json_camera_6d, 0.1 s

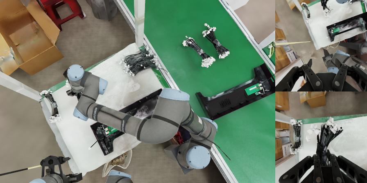R -345 9 1321, -18 32 93, 85 -42 31, 31. L -297 365 942, 0 22 98, 99 -16 4, 87. Camera 1421, 0 -23 -97
{"right": {"position": [-0.345, 0.009, 1.321], "rotation": [-0.494, -0.847, 0.197, 0.850, -0.423, 0.314], "gripper": 0.031}, "left": {"position": [-0.297, 0.365, 0.942], "rotation": [-0.166, -0.961, 0.219, 0.986, -0.162, 0.037], "gripper": 0.087}}

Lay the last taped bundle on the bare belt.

{"right": {"position": [-0.226, -0.026, 1.322], "rotation": [-0.495, -0.847, 0.194, 0.849, -0.423, 0.318], "gripper": 0.000}, "left": {"position": [-0.297, 0.365, 0.943], "rotation": [-0.167, -0.961, 0.219, 0.986, -0.163, 0.037], "gripper": 0.088}}
